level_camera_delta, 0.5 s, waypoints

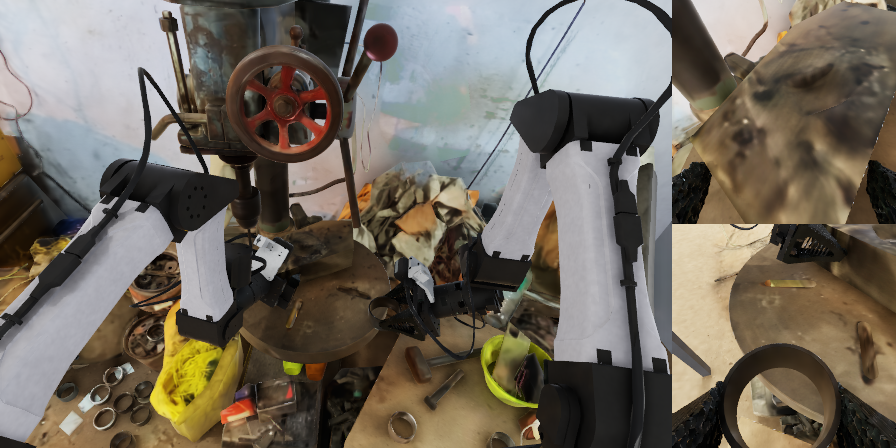R 128 552 424, -84 52 15, 20 4 98, 61. L -94 575 550, 34 37 86, 87 22 -44, 94. Camera 623, 3 63 77, 100 -6 0

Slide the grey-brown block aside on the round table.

R501494502504501501483 L571527517491516502500
